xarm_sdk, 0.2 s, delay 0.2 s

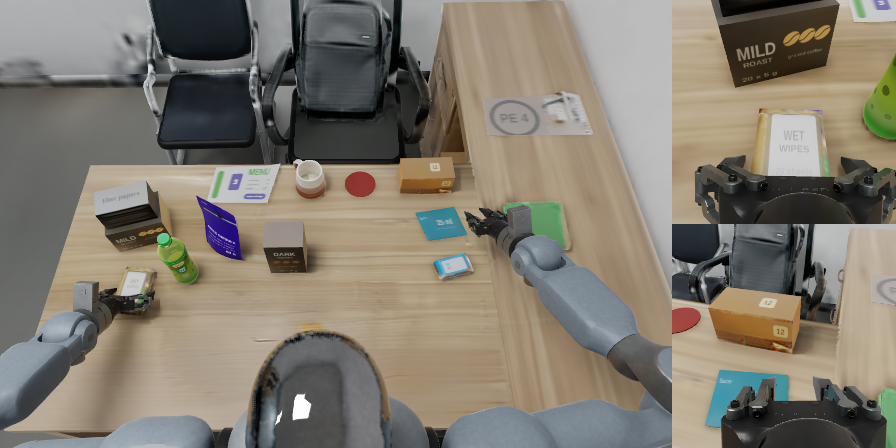R 628 -378 93, 76 21 -61, 26 -97 0, 40. L 445 520 13, 64 -6 -77, -8 -100 0, 103. Camera -41 -21 1197, 50 1 -87, 0 -100 -1
right.set_servo_cartesian([627.8, -377.9, 93.0, -180.0, -52.1, 15.1])
right.set_gripper_position(328)
left.set_servo_cartesian([444.7, 519.6, 13.4, 179.7, -39.8, -4.4])
left.set_gripper_position(844)

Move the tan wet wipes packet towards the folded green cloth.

right.set_servo_cartesian([627.7, -377.9, 92.8, -180.0, -52.0, 15.0])
right.set_gripper_position(330)
left.set_servo_cartesian([444.8, 519.6, 13.7, 179.7, -40.3, -4.4])
left.set_gripper_position(275)
